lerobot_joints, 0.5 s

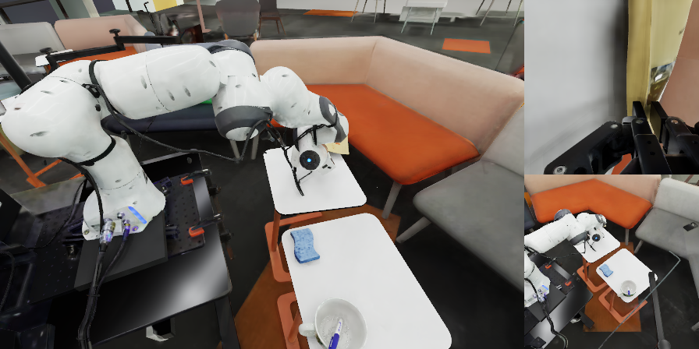R joints -16 82 33 -74 98 159 -73, 738 203 44, 57 65 -50, 33 37 87, 13. Camera 220 -542 738, 20 69 -69, 94 -34 -6
{"j1.pos": -16.3, "j2.pos": 82.0, "j3.pos": 33.2, "j4.pos": -74.4, "j5.pos": 97.6, "j6.pos": 159.4, "j7.pos": -72.6, "grip.pos": 14}

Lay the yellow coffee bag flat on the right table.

{"j1.pos": -21.7, "j2.pos": 74.7, "j3.pos": 35.6, "j4.pos": -83.7, "j5.pos": 103.5, "j6.pos": 160.9, "j7.pos": -78.1, "grip.pos": 0}
